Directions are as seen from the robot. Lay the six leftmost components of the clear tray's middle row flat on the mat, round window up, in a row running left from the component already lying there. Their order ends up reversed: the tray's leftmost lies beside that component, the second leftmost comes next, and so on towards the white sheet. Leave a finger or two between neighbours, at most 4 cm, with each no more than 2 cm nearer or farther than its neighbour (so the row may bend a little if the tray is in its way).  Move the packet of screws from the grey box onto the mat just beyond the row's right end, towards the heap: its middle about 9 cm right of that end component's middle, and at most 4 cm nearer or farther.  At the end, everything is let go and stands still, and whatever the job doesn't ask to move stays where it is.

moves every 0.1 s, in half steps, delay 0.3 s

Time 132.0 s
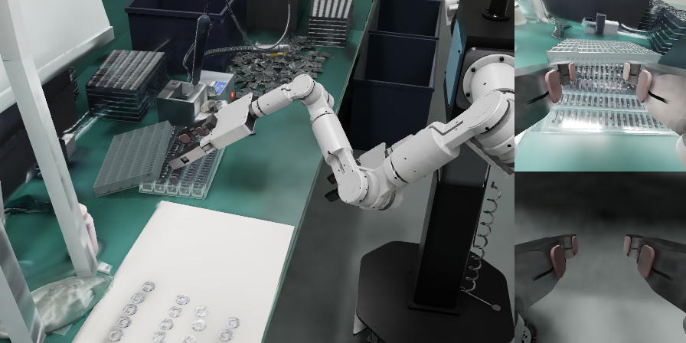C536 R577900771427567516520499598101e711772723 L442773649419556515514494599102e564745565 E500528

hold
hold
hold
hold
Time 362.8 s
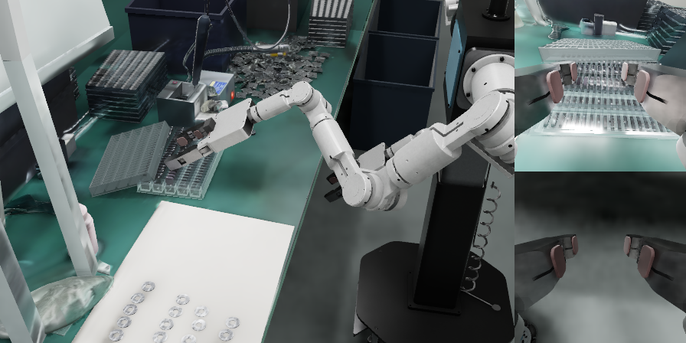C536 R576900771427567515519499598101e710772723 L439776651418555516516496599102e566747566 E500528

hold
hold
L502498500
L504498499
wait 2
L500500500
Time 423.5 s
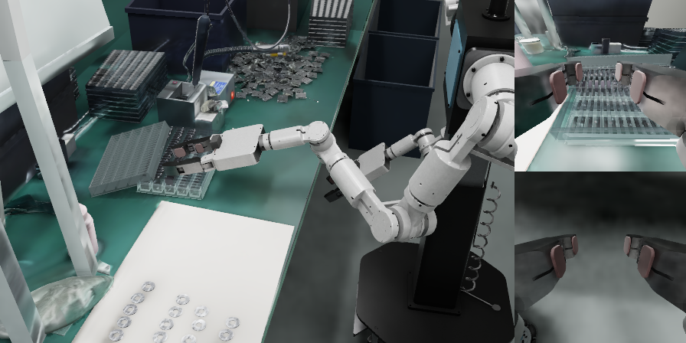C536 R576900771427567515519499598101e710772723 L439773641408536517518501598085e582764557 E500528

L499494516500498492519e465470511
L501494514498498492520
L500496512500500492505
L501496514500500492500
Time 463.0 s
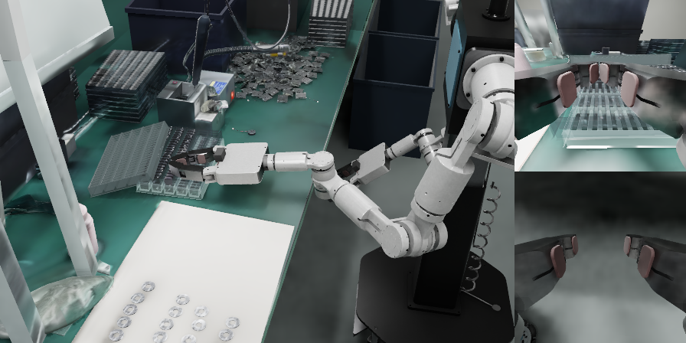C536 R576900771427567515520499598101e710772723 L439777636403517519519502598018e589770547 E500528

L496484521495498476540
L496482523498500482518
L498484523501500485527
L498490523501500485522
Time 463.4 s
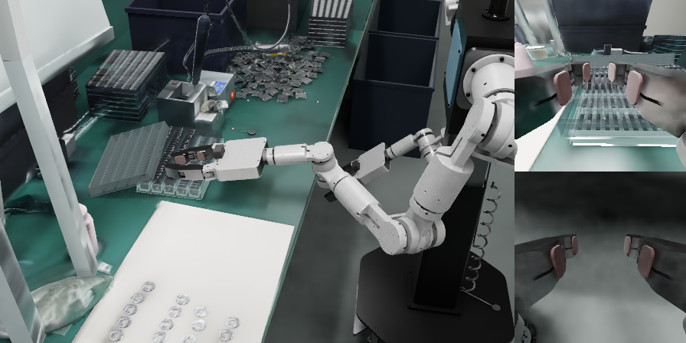C536 R576900771427567515519499598101e710772723 L439775636405527516518503598059e587768551 E500528

L501494524502500487505
L500494520500498488500
L500494518500498490500e469470518
L501494516502500491520e469472508
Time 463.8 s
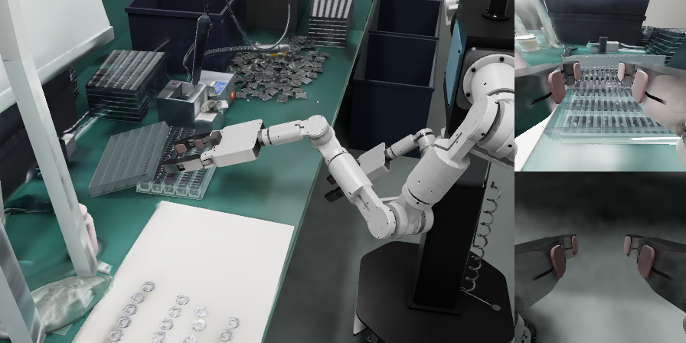C536 R576900771427567515520499598101e710772723 L439772643408536518519500598083e581763558 E500528

L500494512500500492520
L500496512500500490505
L500498512500500492500
L502496512501498494500
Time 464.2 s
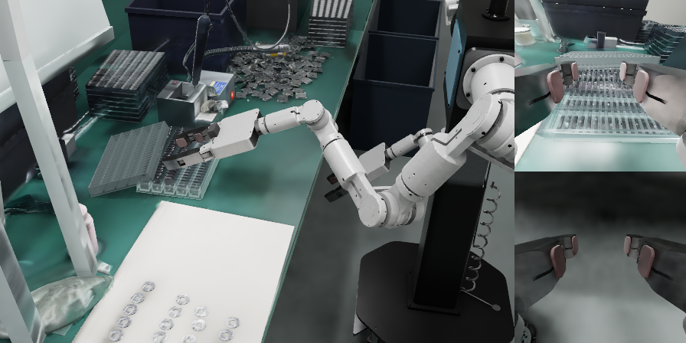C536 R576900771427567515520499598101e710772723 L439772646411543517518498598102e576758563 E500528

L502498510499498494500e472472503
L500498510499500494500e469472496
L499494506499500496500
L501496506501500496500
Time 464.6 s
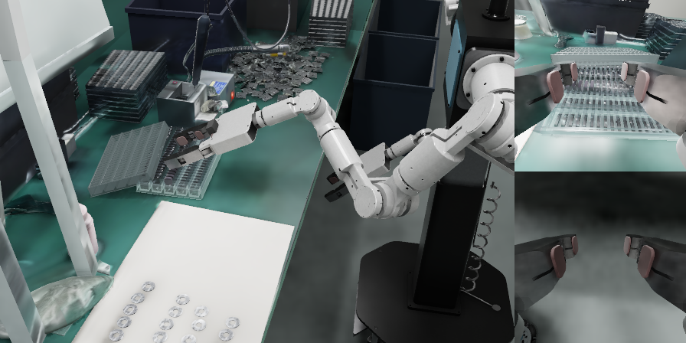C536 R576900771427567515520499598101e710772723 L440772649415549516517497599101e573754566 E500528

L501500506
L501500504500500498500
L503502504e485484495
L503500504500500498500e482484493
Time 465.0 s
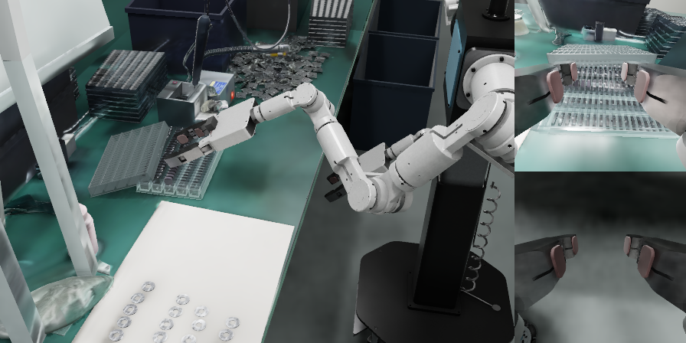C536 R576900771427567515520499598101e710772723 L440772650416551516517496599101e569750567 E500528

L502500502499500496500
L503500504
L503500504
L503502504500500498500
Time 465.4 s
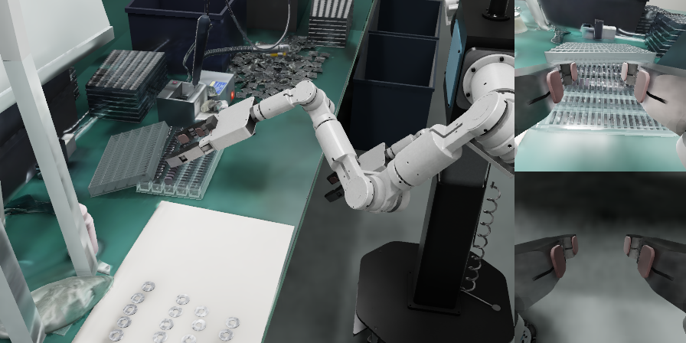C536 R576900771427567515520499598101e710772723 L441773650417554516516496599101e568749567 E500528

L503502504499500496500
L503500504
L498498502
L496500503e489488494
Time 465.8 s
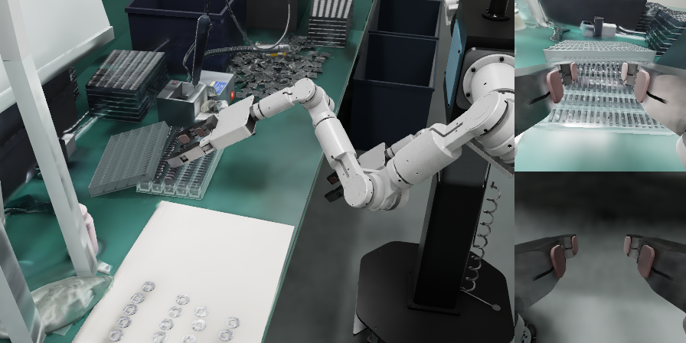C536 R576900771427567515520499598101e710772723 L441773651418555516516496599101e567748567 E500528

Le489490494
L498496498
hold
hold
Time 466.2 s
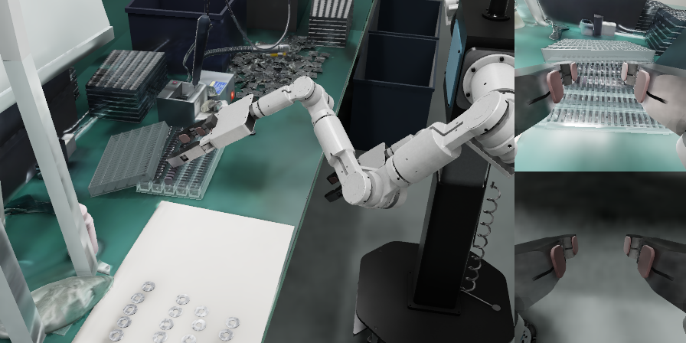C536 R576900771427567515520499598101e710772723 L441773651418555516516496599101e566746568 E500528

hold
L500502498
L498504498
L497504496
L497504496
L498504498
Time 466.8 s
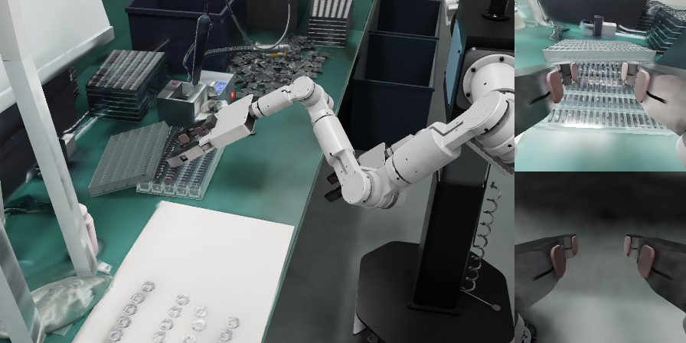C536 R576900771427567515520499598101e710772723 L441773651418555516516496599101e566746567 E500528

L500504500
L500506500
L500504498
L500504498
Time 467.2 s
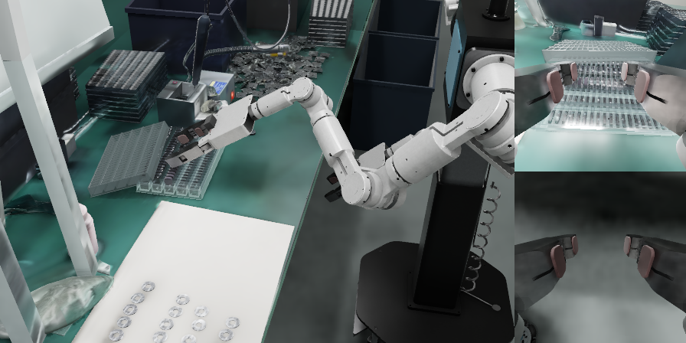C536 R576900771427567515520499598101e710772723 L441773651418555516516496599101e566746567 E500528

L500504500
L500506500
L500506500
L500504500
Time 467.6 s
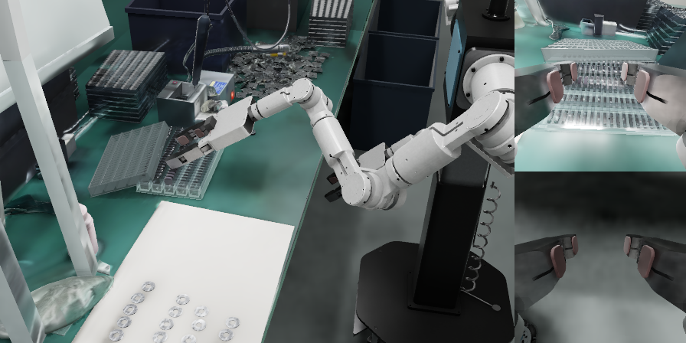C536 R576900771427567515520499598101e710772723 L441774651418555516516496599101e566746567 E500528

L500504498
L500506498
hold
hold
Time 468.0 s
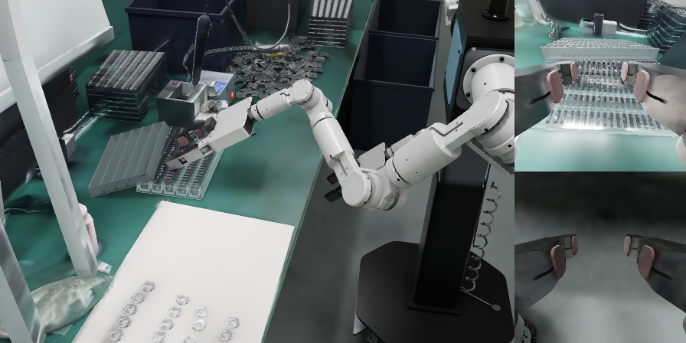C536 R576900771427567515520499598101e710772723 L440775651418555516516496599101e566747566 E500528

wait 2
L500502502
L498504502
hold
L498500500
L496500501
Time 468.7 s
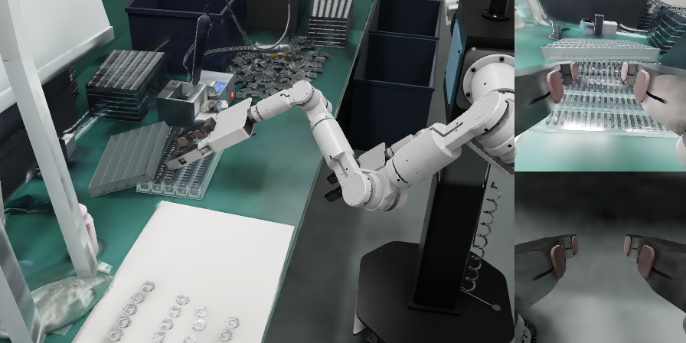C536 R576900771427567515520499598101e710772723 L440775651418555516516496599101e566747566 E500528

L496502501
hold
L498502502
L496502503
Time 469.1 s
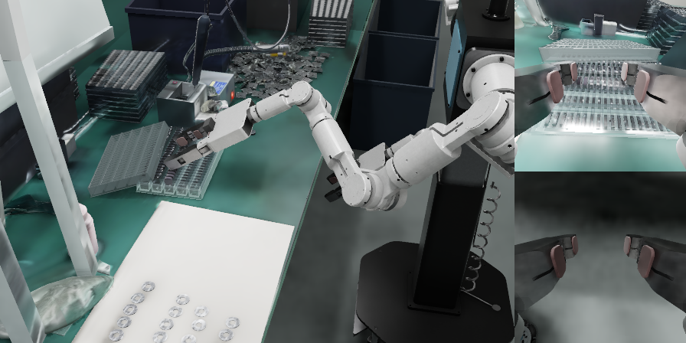C536 R576900771427567515520499598101e710772723 L439775651418555516517497599101e566747566 E500528

hold
L498502500
L496502501
L498502500
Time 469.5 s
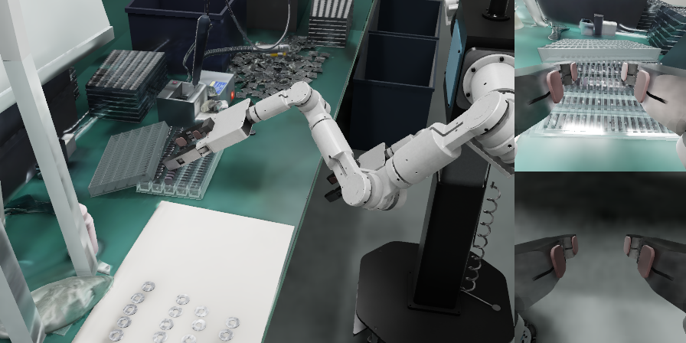C536 R576900771427567515520499598101e710772723 L439776651418554516517497599101e566747566 E500528

hold
L502498502
L504498499
hold
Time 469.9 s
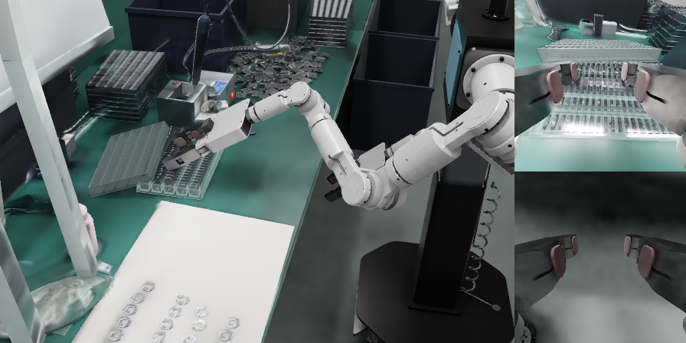C536 R576900771427567515520499598101e710772723 L438776651418555516517497599101e566746566 E500528

hold
L498502502
L496502503
hold
hold
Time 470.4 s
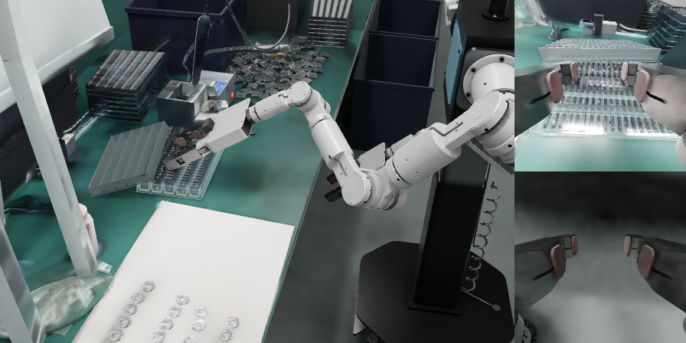C536 R576900771427567515520499598101e710772723 L438776651418555516517497599101e566746566 E500528

L502500500
L504498499
hold
hold
L498502500
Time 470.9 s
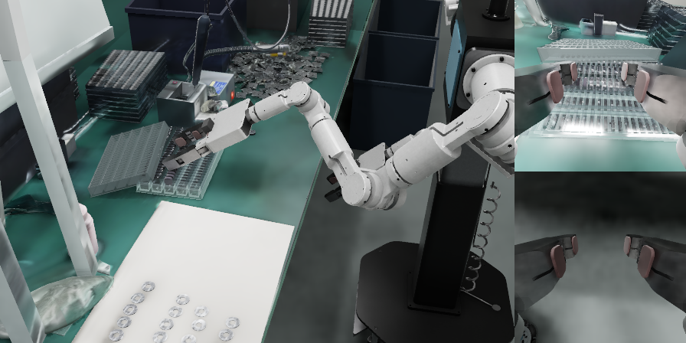C536 R576900771427567515520499598101e710772723 L439776651418555516517497599101e566746567 E500528

L496502501
hold
hold
hold
L502498500
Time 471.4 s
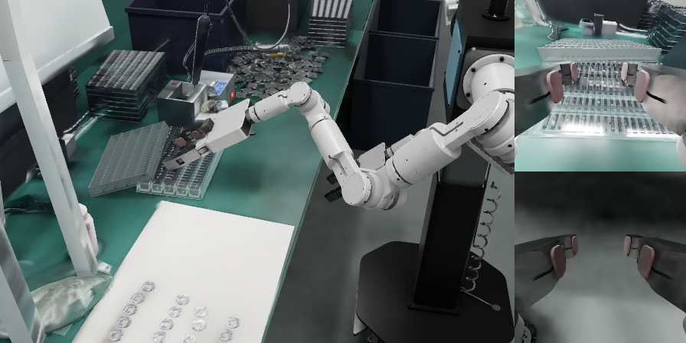C536 R576900771427567515520499598101e710772723 L438776651418555516517497599101e566746567 E500528

L504498499
hold
hold
L500502500
L498502500
hold
hold
hold
L500498500
L502498500
hold
hold
hold
L498500500
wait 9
L498496500
L494490501
L492486502
L492486502
L494484501
L496484501
L500490500
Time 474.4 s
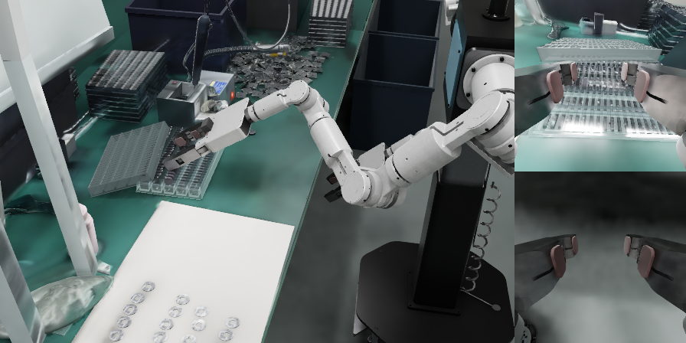C536 R576900771427567515519499598101e710772723 L438775651418555516516496599101e565745567 E500528

L504494499
L506496499
L506498499
L504498499
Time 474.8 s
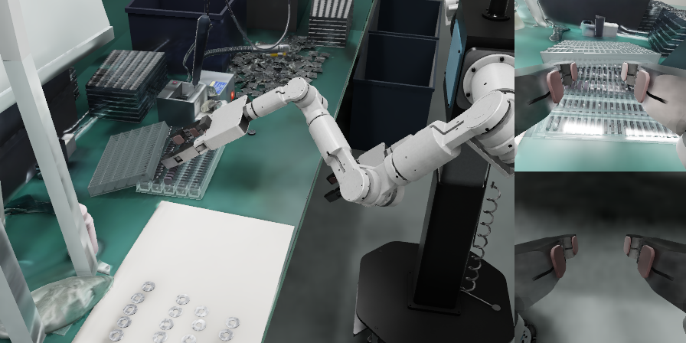C536 R576900771427567515519499598101e710772723 L437774650418556515515496599101e565744567 E500528

L504498499e495496495
L504496497
L504496497
L506500499
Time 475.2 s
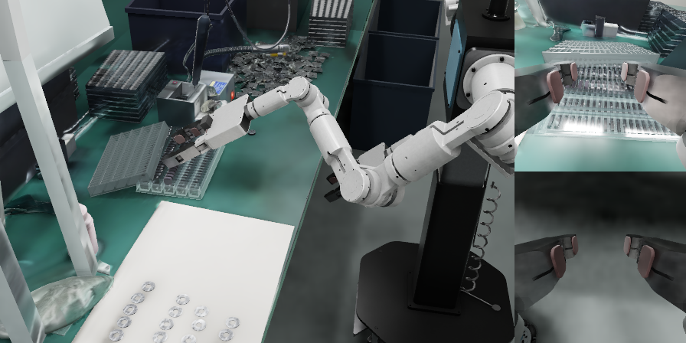C536 R576900771427567515519499598101e710772723 L439774650418556515516496599101e565744567 E500528

L506500499
L504500499
L504500501
L504500499
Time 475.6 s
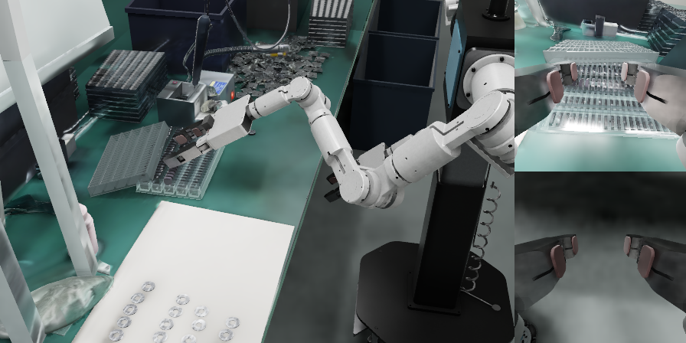C536 R576900771427567515519499598101e710772723 L439773650418556515516496599101e565745566 E500528

hold
hold
hold
hold
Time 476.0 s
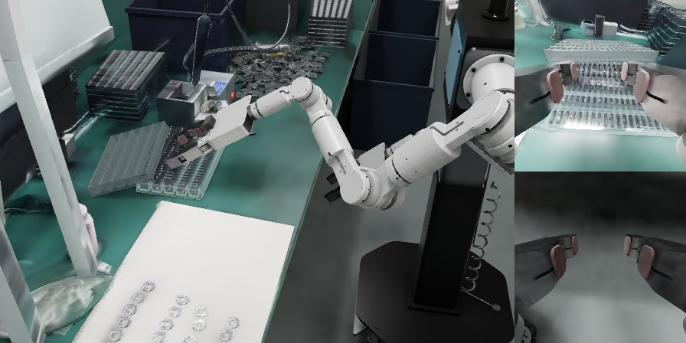C536 R576900771427567515519499598101e710772723 L440773650418556515516496599101e565745566 E500528

L500500502
L499502504
L499504506
L501502504
L500502502
L500504502
L500506500
L500504500
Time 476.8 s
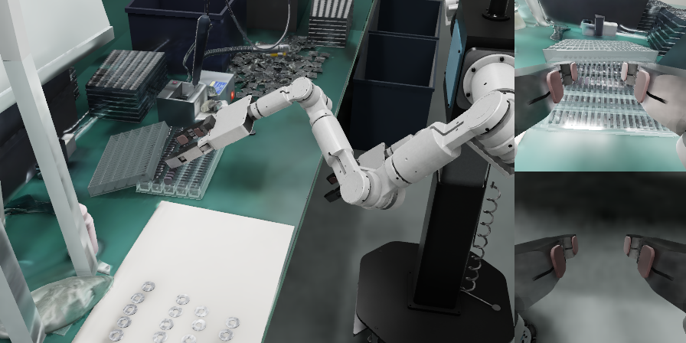C536 R576900771427567515519499598101e710772723 L440773651418555515516496599101e565745566 E500528

L500504500
L500506500
L500506500
hold
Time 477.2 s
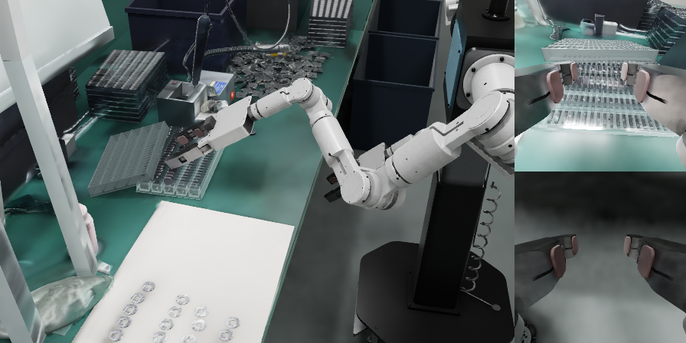C536 R576900771427567515519499598101e710772723 L440774651418555515516496599101e565745566 E500528

L500504500
L500506500
hold
hold
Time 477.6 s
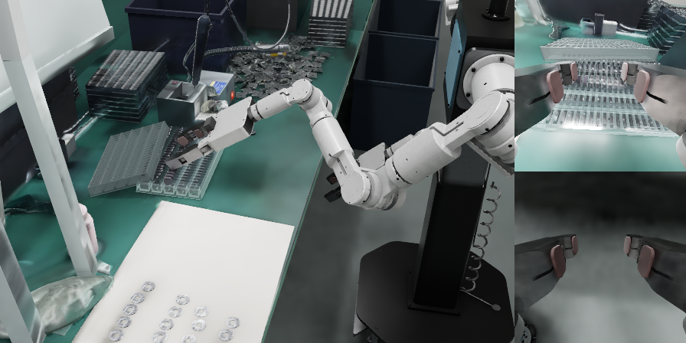C536 R576900771427567515519499598101e710772723 L440775651418555515516496599101e565746566 E500528

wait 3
L500504498
L498502498
L496502501
L496502501
hold
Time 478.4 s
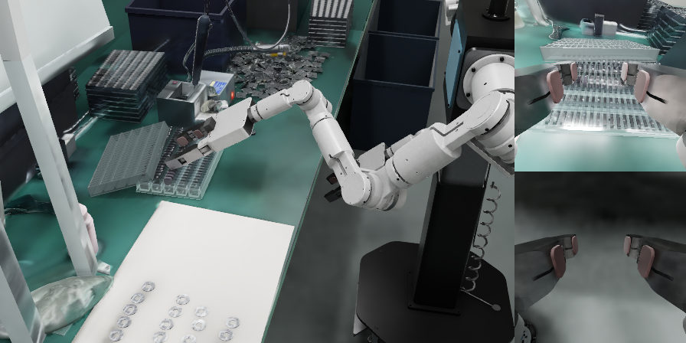C536 R576900771427567515519499598101e710772723 L440775651418555515516496599101e566746566 E500528

L498500500
L496502501
L496502501
L496502501
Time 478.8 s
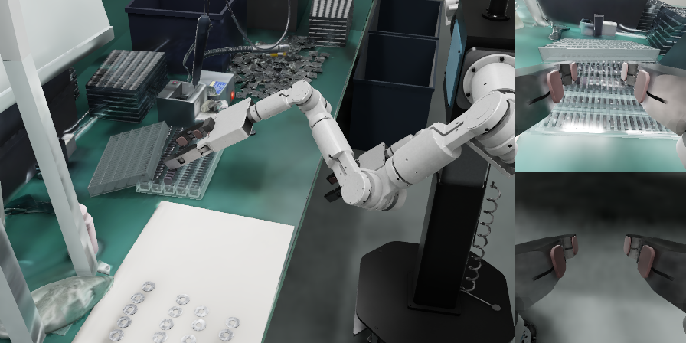C536 R576900771427567515519499598101e710772723 L439775651418555516516497599101e565746566 E500528

L496502503
L496502501
hold
hold
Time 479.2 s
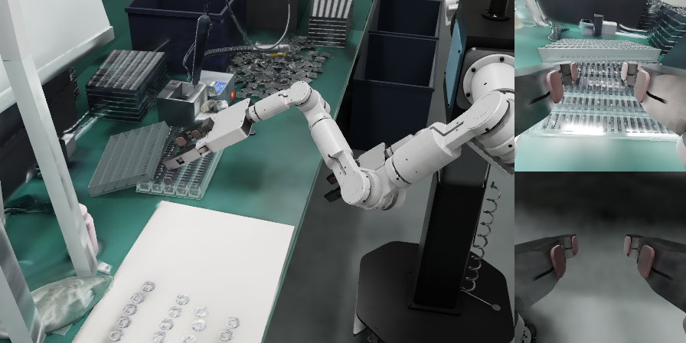C536 R576900771427567515519499598101e710772723 L438776651418555516517497599101e565746566 E500528

L502498502
L504498501
hold
hold
L498502500
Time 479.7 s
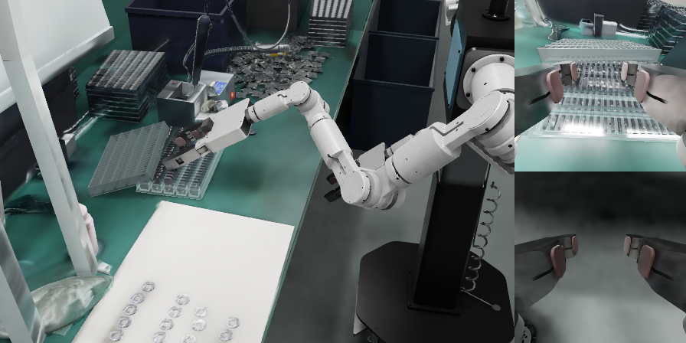C536 R576900771427567515519499598101e710772723 L438776651418555515516497599101e565745566 E500528

L496504501
hold
hold
L502498500
L504496499
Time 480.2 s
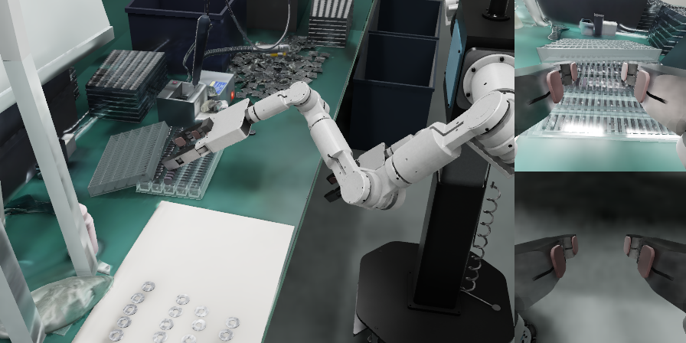C536 R576900771427567515519499598101e710772723 L438776652418555516517497599101e565745566 E500528

hold
hold
L498502500
L496504501
hold
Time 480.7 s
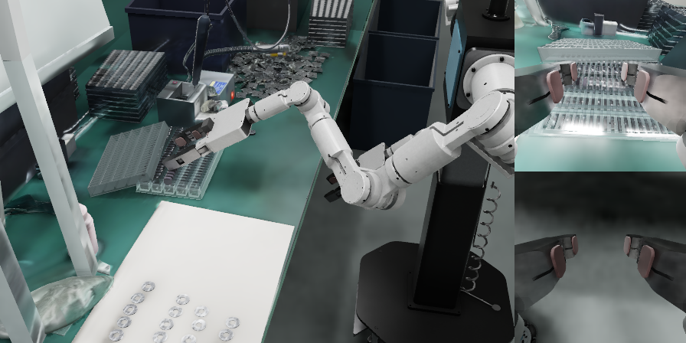C536 R576900771427567515519499598101e710772723 L438776651418555515516497599101e565745566 E500528

hold
hold
L502498500
L504498499
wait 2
L498502500
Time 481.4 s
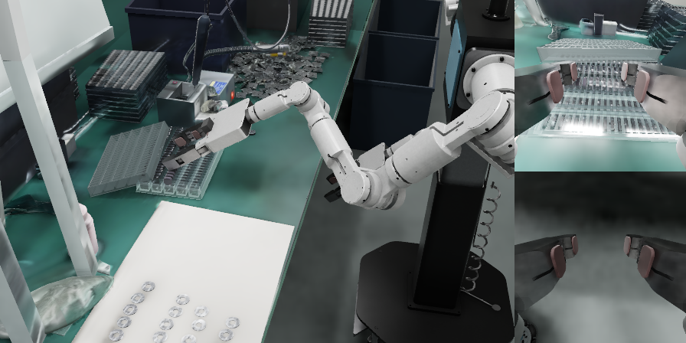C536 R576900771427567515519499598101e710772723 L438776651418555515516497599101e565745566 E500528

L496502501
hold
hold
hold
L502500500
L504498499
hold
hold
L498500500
L496502501
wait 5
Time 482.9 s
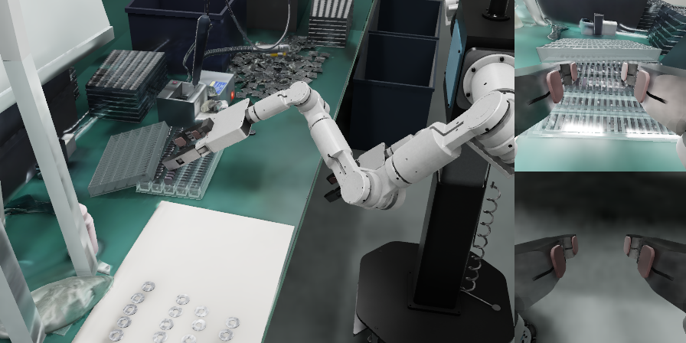C536 R576900771427567515519499598101e710772723 L438776651418555516516497599101e565745566 E500528

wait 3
L502498500
L498494500
L494490501
L494486501
L492486502
L494484501
L496482501
L500488500
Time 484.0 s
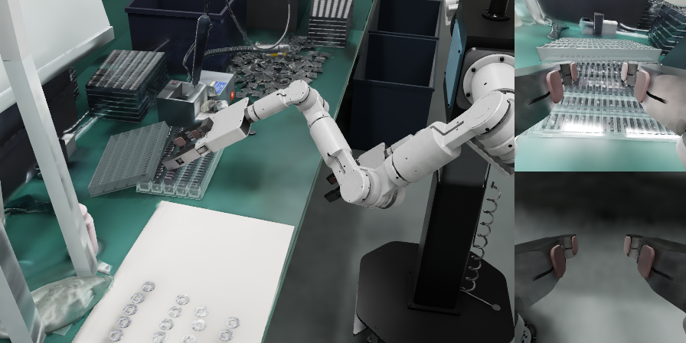C536 R576900771427567515519499598101e710772723 L438776651418556515516496599101e565744567 E500528

L504494499
L506498499
L506498499
L506496499
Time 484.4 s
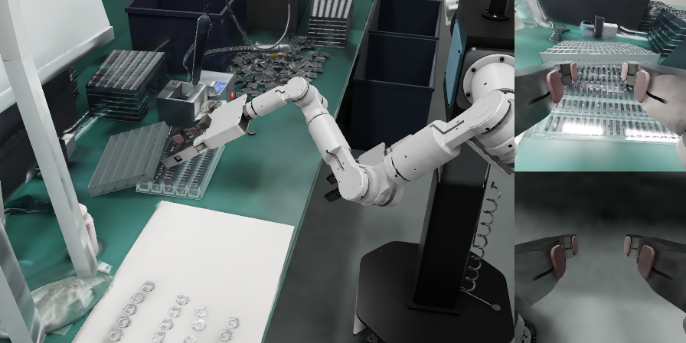C536 R576900771427567515519499598101e710772723 L437773651418555515515496599101e564743567 E500528

L504498499
L504498499
L506498499
L506500499
